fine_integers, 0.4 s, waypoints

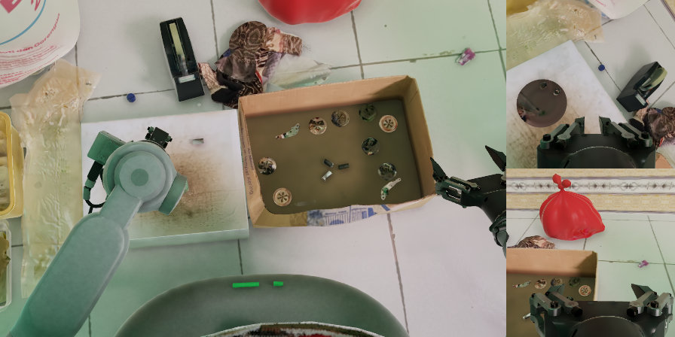R 419 -329 225, 78 22 -59, 24 -97 -4, 97. L 435 201 180, 41 11 -90, 83 -46 32, 21. Camera 114 15 1253, 26 1 -97, 2 -100 0
41896,-32889,22542,-26638,-3062,-13425,9660,43498,20054,17956,24987,15597,6291,2069

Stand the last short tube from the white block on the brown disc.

41896,-32889,22542,-26638,-3062,-13425,9660,45073,17158,16922,21759,17867,1306,2072
